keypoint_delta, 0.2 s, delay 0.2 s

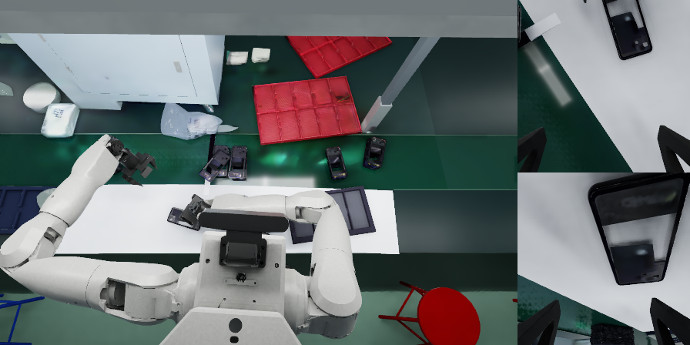R -285 1336 337, -43 87 23, -49 -1 -87, 72. L -445 1212 449, 36 90 -22, -56 2 -83, 89. Camera 1413, 1 93 36, 100 -2 0

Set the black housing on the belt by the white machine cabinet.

R481517493507507503514509461
